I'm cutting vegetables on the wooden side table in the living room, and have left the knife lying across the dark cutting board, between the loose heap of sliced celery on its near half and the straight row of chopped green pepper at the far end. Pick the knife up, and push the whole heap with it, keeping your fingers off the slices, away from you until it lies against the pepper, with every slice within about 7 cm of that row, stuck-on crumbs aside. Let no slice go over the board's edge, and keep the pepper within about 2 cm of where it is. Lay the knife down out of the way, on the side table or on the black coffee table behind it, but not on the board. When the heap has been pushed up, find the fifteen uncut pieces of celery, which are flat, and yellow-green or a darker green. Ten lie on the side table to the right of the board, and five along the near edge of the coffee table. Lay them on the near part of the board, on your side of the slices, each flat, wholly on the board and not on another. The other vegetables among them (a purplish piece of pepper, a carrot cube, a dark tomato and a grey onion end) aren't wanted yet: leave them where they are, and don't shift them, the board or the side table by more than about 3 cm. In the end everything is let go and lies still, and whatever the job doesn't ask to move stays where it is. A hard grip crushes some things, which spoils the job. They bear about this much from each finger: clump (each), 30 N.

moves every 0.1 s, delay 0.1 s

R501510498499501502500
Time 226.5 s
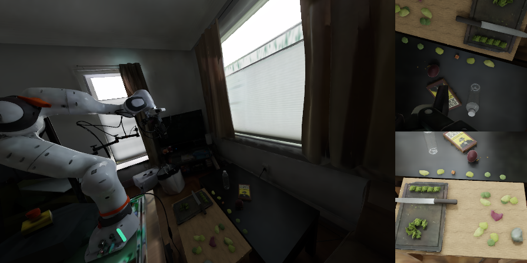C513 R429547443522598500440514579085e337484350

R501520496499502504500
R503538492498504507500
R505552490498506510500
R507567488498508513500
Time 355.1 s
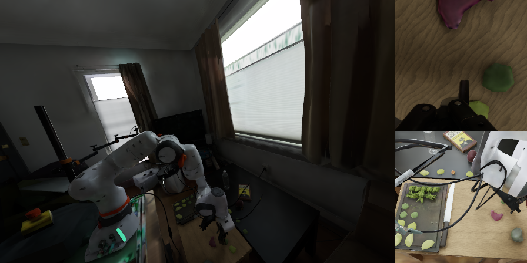C513 R502707385499600501546500589053e452543383

R501504499
R501501498
R501499497
R500498498
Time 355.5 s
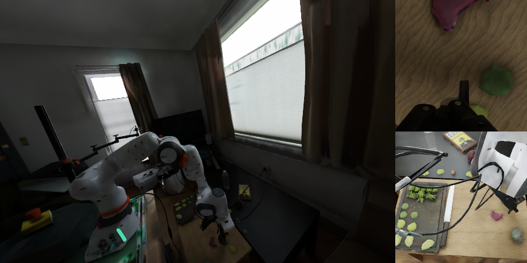C513 R503709384499600500547501588053e452545384

R500498499
hold
R499498501
R499498501
R499498501
R499498501
R499498501
R499505500
R500511499
R500514499
R501518499
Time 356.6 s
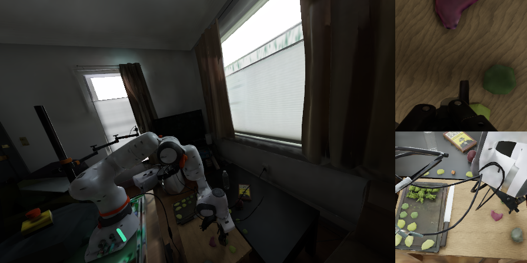C513 R503709384499600499547501588053e452545384

R502516500
R502513500
R503509500
R503507500
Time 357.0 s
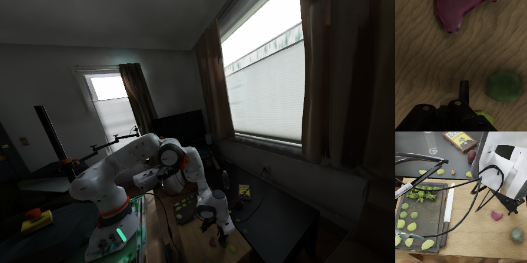C513 R502712384498600499547501588053e453547384

R503505500
R503505500
R502505500
R502504500
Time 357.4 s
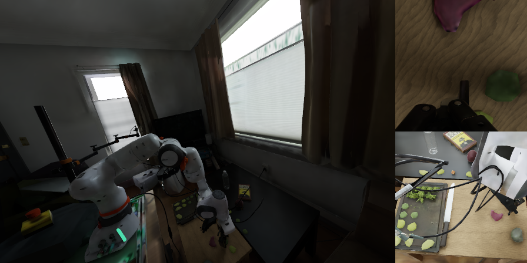C513 R503713384499600499547501588053e453548384

R501503500
hold
hold
hold
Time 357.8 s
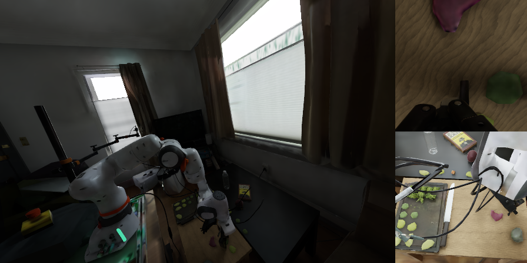C513 R503714384499600500547501588053e453549384

hold
hold
hold
hold
R500499499500499499460
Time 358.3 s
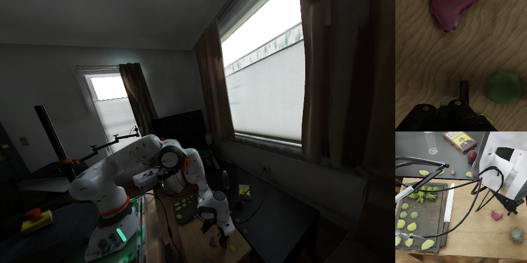C513 R503714384499600500547501588053e453549383

R500499499500500499460
R499499499500500500460
R498499499500500500461
R498499499500500500471
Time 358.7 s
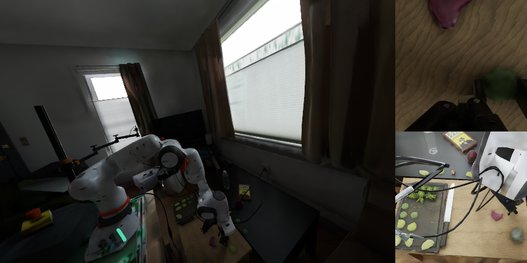C513 R503713384499600500547500588029e453549383

R498499499500500500471
R498485500500500500471
R498471500
R486453511500495500490
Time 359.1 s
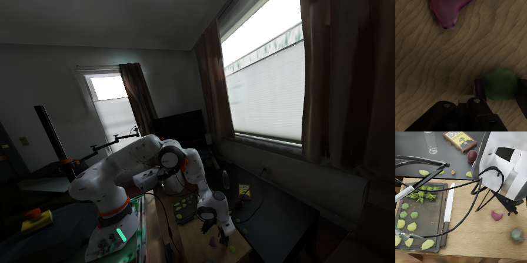C513 R503713384500600500547500588029e453548383

R474439522500491501490
R453448540500484501490
R435462553499479501490
R423477561498475501490
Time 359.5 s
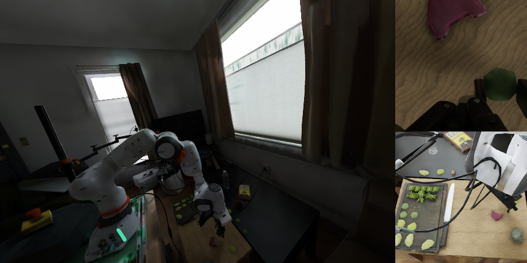C513 R498702391500600502538498593029e450538386

R418487562497474501490
R420491560497473500490
R425491558498473500490
R429491556498473499490
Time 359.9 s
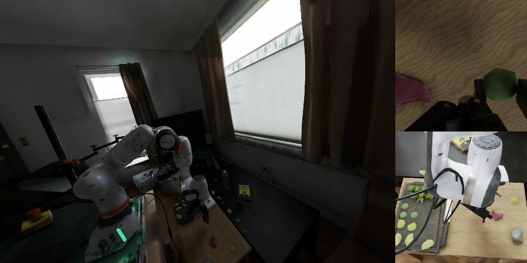C513 R472699416499600502508498600029e443532401

R432490555498473499490
R434490556498473499490
R434491557498473499490
R438497555498475499490
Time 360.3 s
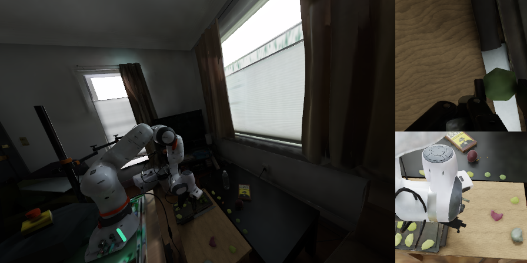C513 R450699436498600501479498598029e432531417

R441504552498476498490
R461518535498483498490
R480531519499490498490
R500535506499496498490
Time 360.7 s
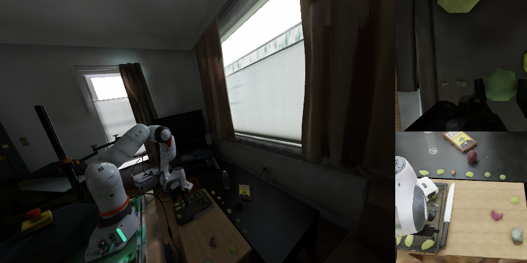C513 R432701451497600501458498591029e422533429

R511535498
R514526498
R512516500
R511509502
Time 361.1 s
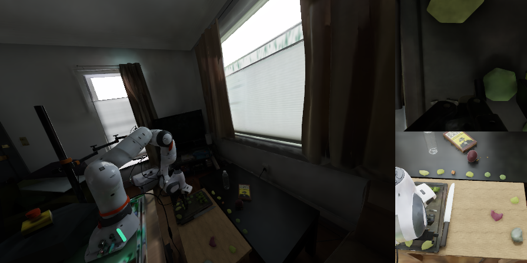C513 R433708450498600500458499591029e421539431

R510505502
R509503501
R508503500
R507504499
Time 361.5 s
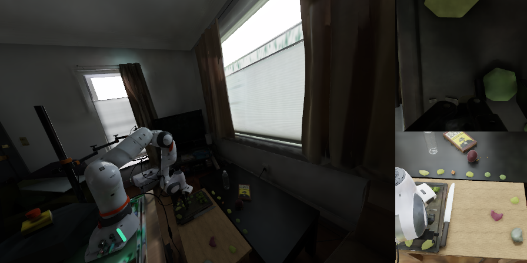C513 R434709451499600501458499591029e421540431

R504503499
R501503499
hold
hold
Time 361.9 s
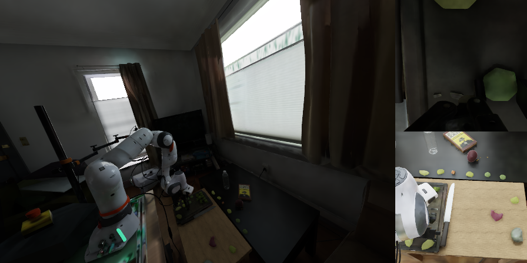C513 R435710450499600500458499591029e422541431

hold
hold
hold
hold
hold
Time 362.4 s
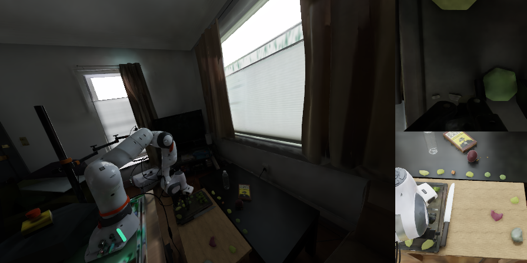C513 R435710450499600500457499590029e421541431

hold
hold
hold
R500498500499501500514
R500498500499501500509
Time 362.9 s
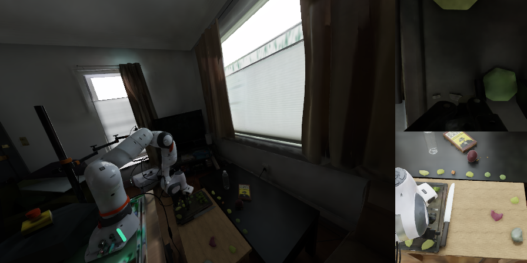C513 R435710450499600500457500590029e421541432

R500484500500501500526
R501470500500502500525
R516461483500507500516
R531455465499513501507
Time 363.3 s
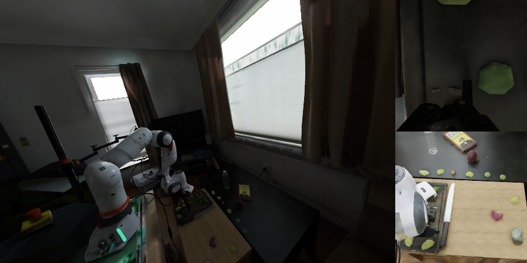C513 R436707451500600500457500590052e421539431

R548463444499519501500
R558474431500523502500
R563485426501525502500
R562492427501525502500
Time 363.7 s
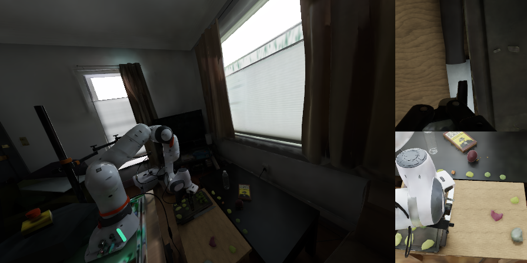C513 R451699437501600499474501597055e429531421

R561495431501524502500
R561496436502523501500
R563496440502522501500
R565497441502522501500
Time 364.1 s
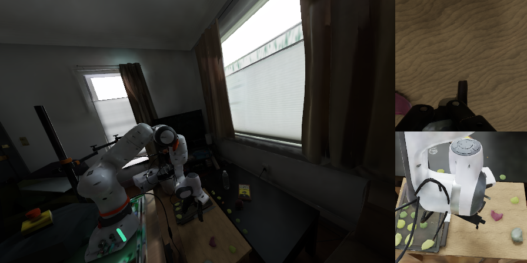C513 R470698413500600498501502600055e441530404

R566498440502522501500
R568500440502523500500
R568502439502524500500
R568505440502525500500
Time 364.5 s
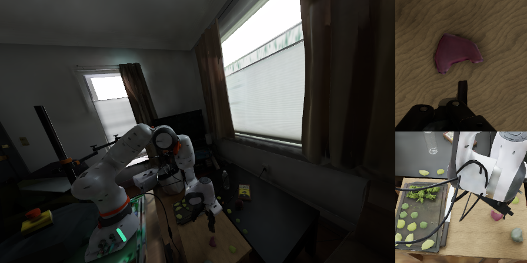C513 R492695390500600498527502596055e448530388

R557522451502522500500
R546539462502518500500
R528552480502512500500
R515559493502507499500
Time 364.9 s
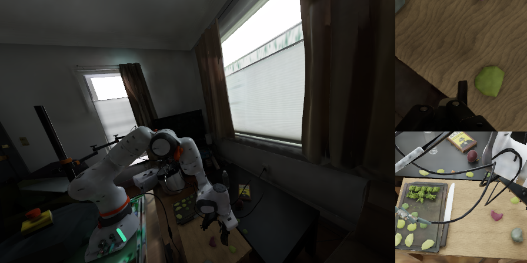C513 R506698375499600498542502591055e451535379

R507552501502504499500
R505542504502503499500
R506527504502503498500
R508516504502503498500
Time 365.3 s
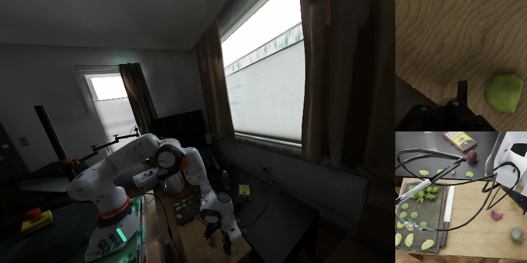C513 R507711374497600498545503589055e454547378

R507509503502503498500
R505506503502503498500
R503506503502503498500
R501506502502502499500
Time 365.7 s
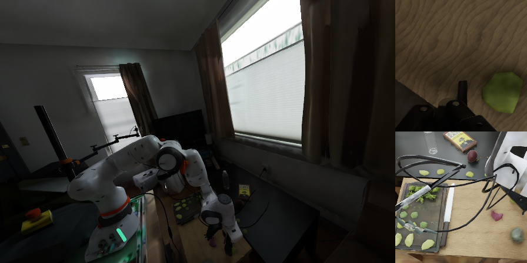C513 R508712374498600499545502589055e454549378

R501506502
R502505501
R502503500
R502501499
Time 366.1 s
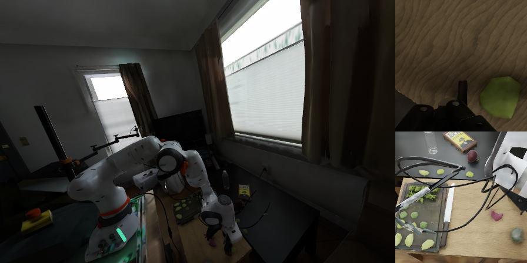C513 R508714375498600500547501588055e454550378

hold
hold
hold
hold
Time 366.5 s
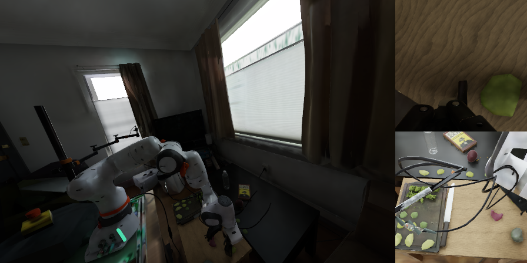C513 R509714375499600500547500588055e454551377

hold
hold
hold
R499499499500500500460
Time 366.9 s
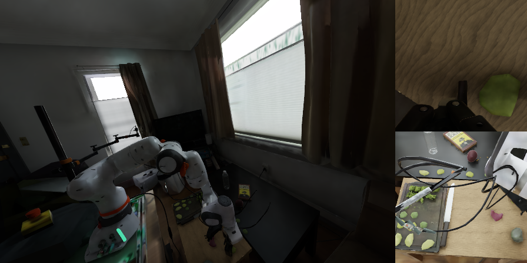C513 R509714375499600500547500588055e454551377

R499499499500500500460
R499499499500500500460
R499499499500500500460
R499499499500501500468
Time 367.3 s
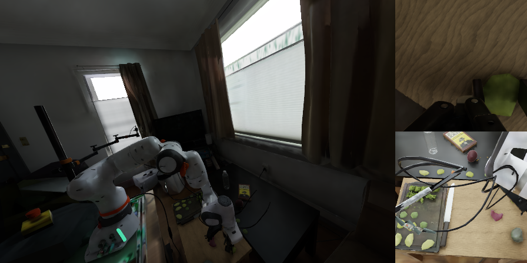C513 R509714375499600500546500589032e454551377

R499499499500501500469
R499485500500500500469
R499471500
R485453510500496500490
R472438520500493501490
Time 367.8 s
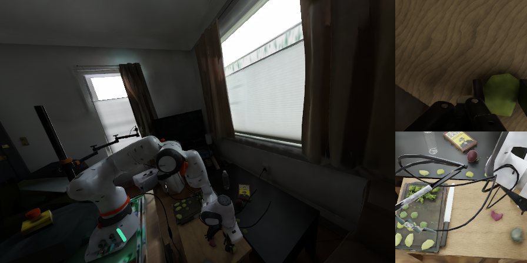C513 R510710375501600500546499589032e453546378

R448448537499486501490
R429462550499481502490
R415477558498477501490
R410487559498476501490
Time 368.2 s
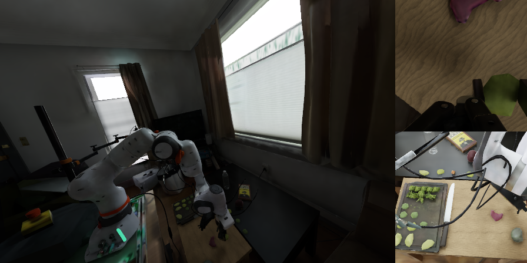C513 R499700386500600502535498594032e451536382

R412490557498475501490
R416490554498475501490
R421489553498475500490
R423489553498475500490
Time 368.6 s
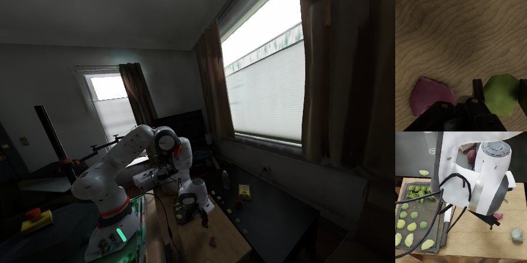C513 R473700406499600501511499599032e446532395

R424490554499475500490
R424490555499475499490
R425491555499476499490
R426492554499477499490
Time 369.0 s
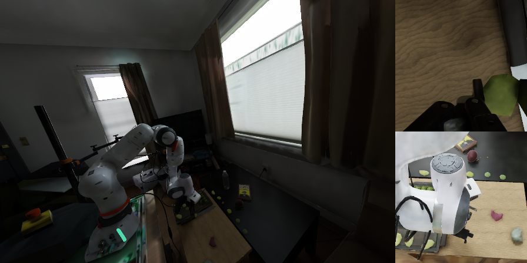C513 R447699427499600501482499598032e435531414

R430498552499479499490
R435504550499481499490
R456518535499487499490
R475532521499493499490
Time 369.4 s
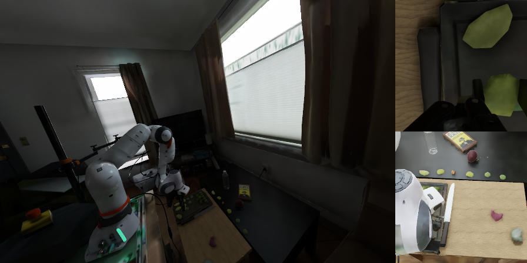C513 R425699443498600501459499591032e423533428

R494536509
R505536502
R509526500
R508517502
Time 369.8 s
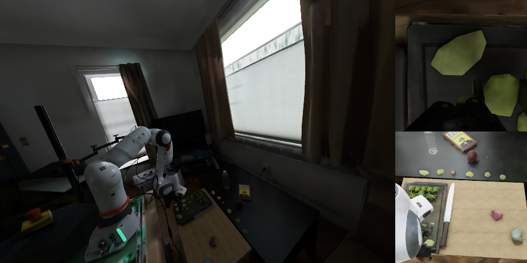C513 R422706445498600500457499590032e419538433

R507510503
R506505504
R505504503
R505504502
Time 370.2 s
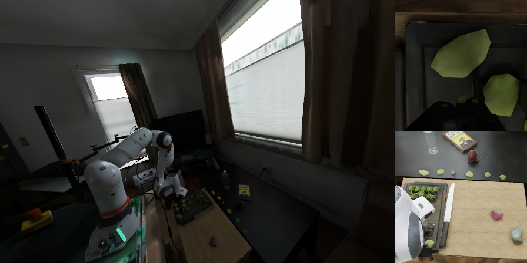C513 R423708445499600500457499590032e419541433

R504504501
R502504500
R500503500
R499501501
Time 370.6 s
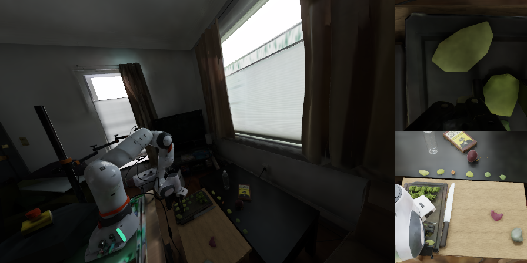C513 R424709445499600500458500591032e419542433

R498500501
hold
hold
hold
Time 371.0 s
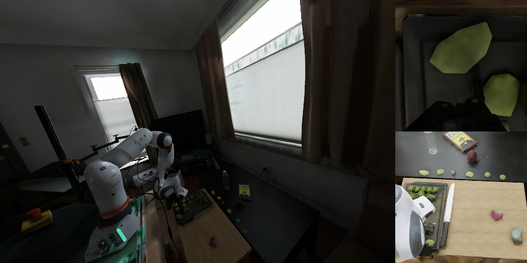C513 R424710445499600500458500591032e419542433

hold
hold
hold
hold
R500499499500500500514
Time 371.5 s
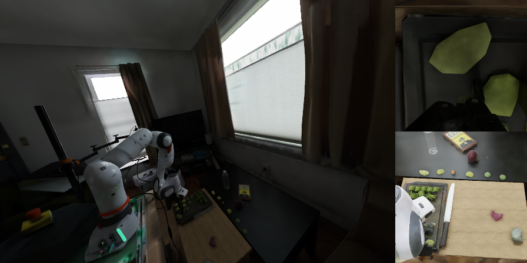C513 R424710445499600500458500591032e419542433

R500499499500500500509
R501485499500500500522
R502471499500500500515
R526464493499499500510
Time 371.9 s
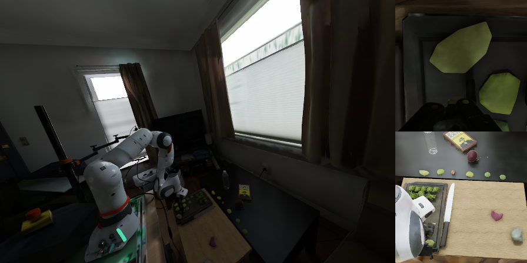C513 R424709445500600500458500591053e419540433

R548461487
R571469480
R585479476
R591488474500498503500
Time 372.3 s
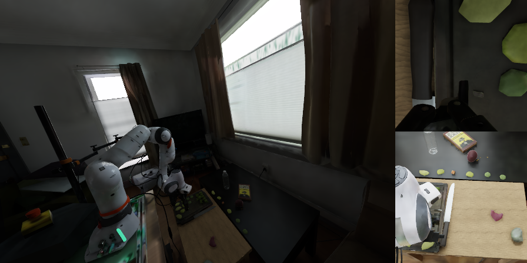C513 R441700442502600499458502591054e424533427

R593495476501497503500
R592499480501497502500
R591501484501496502500
R590503486501496502500
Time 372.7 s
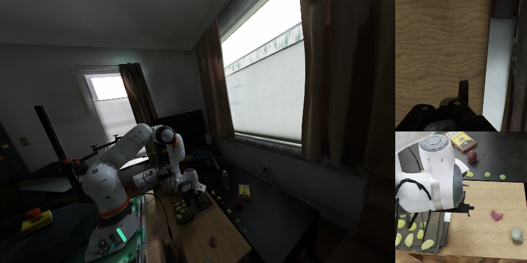C513 R470698432501600498458502591054e436531413

R590506488502496502500
R592508487502496501500
R593510486502496501500
R594512486502497501500
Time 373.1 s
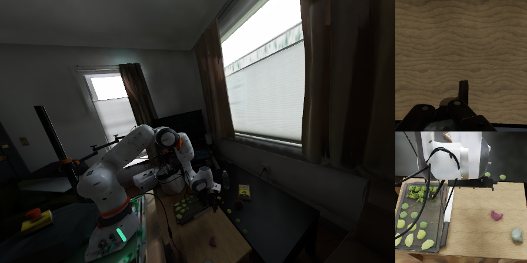C513 R497696425501600498456502590054e443535403

R595513487502497501500
R590521490503497501500
R586528492503497501500
R561545498503497501500
